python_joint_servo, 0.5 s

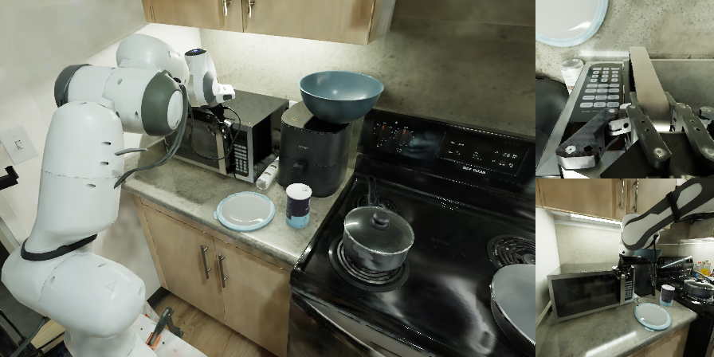R joints 6 28 15 -90 -15 131 27, 712 225 222, 25 0 -97, 0 100 0, 32. Camera -117 -436 771, 71 39 -58, 48 -88 0
arm.servo_j([0.104, 0.485, 0.264, -1.578, -0.256, 2.294, 0.480])
arm.gripper.move(0.032)

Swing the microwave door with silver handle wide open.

arm.servo_j([0.139, 0.389, 0.254, -1.700, -0.259, 2.281, 0.644])
arm.gripper.move(0.000)
